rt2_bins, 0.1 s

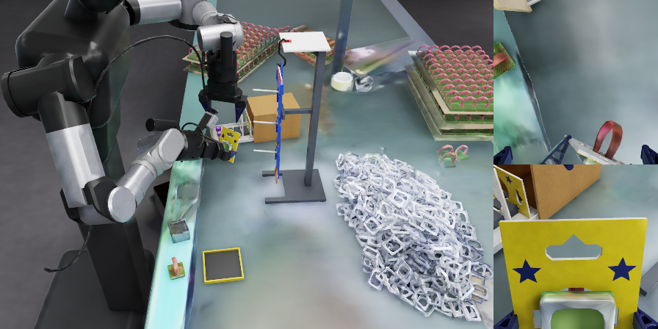R 336 86 124, 59 66 -46, 76 -65 3, 73. L 331 147 200, 0 11 -99, 97 -24 -3, 85. Camera 384 -1032 962, 1 78 -63, 100 -2 -1

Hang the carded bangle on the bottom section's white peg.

0 133 124 128 125 125 116 106 128 133 124 129 128 143 47
